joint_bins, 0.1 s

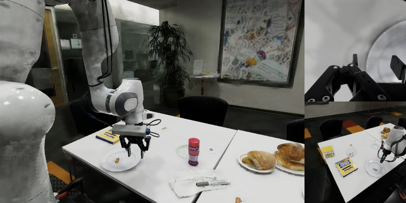R joints 4 17 -1 -150 1 167 -19, 421 19 58, -2 0 -100, -33 94 1, 58. Camera -108 -440 509, 79 54 -28, 56 -83 -3

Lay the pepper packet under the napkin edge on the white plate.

122 128 127 129 129 127 122 167
